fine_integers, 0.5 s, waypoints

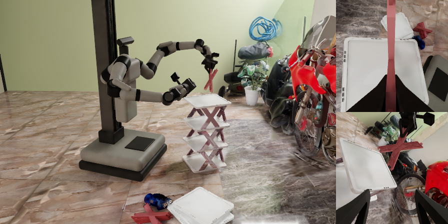R 453 -61 662, 8 99 -10, 68 2 73, 55. L 499 285 676, 24 -69 -68, -81 -53 25, 8. Camera 908 -1721 1124, -32 88 -34, 94 34 0
45317,-6075,66174,-8333,-18809,-17520,5483,49885,28532,67629,22131,-10542,7515,817

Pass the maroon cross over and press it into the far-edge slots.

45712,-6440,66709,-8522,-18900,-17524,5540,56815,33352,64505,24813,-11702,8100,0
